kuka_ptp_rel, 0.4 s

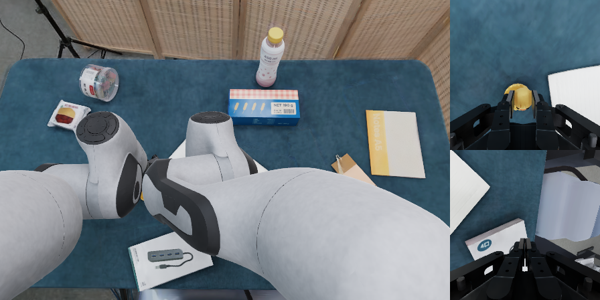R joints 16 15 14 -134 18 118 58, 299 6 98, -57 5 -82, -82 -10 56, 1. L joints -37 15 24 -144 -16 157 -84, 453 174 59, -1 1 -100, 65 -76 -1, 23. Camera 232 -34 842, 37 0 -93, 0 -100 1

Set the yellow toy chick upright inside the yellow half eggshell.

R: GRIP(0.0)
L: PTP_REL {A1 0.03, A2 -0.02, A3 0.06, A4 0.23, A5 0.16, A6 -0.24, A7 -0.06}
L: GRIP(0.4)
